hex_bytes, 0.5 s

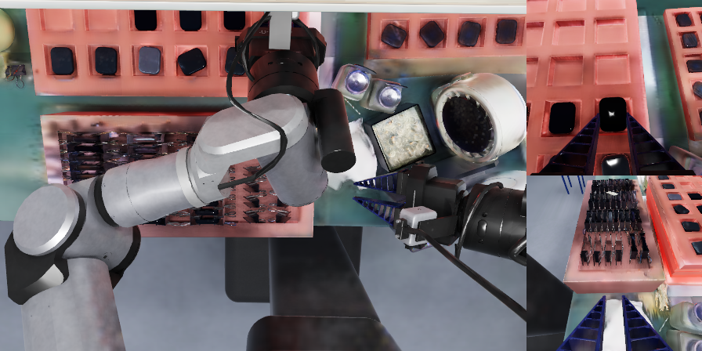R 151 608 -167, -81 59 1, 0 0 100, 22. L 25 646 99, 0 77 64, 100 1 -1, 34. Camera 788, 0 97 -22, 100 0 0

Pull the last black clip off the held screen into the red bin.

7F27F77D47FE80980CCB47CF7FB81E7F86747F1CD7
